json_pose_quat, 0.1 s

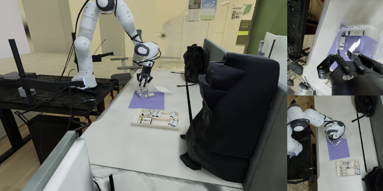R 442 54 93, -26 -16 -95, 83 47 -30, 31. Camera 682 -1194 570, -16 90 -41, 98 18 0
{"arm": {"position": [0.442, 0.054, 0.093], "rotation": [0.074, -0.496, -0.855, 0.134], "gripper": 0.031}}

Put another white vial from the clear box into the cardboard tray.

{"arm": {"position": [0.432, 0.070, 0.098], "rotation": [0.088, -0.523, -0.837, 0.131]}}
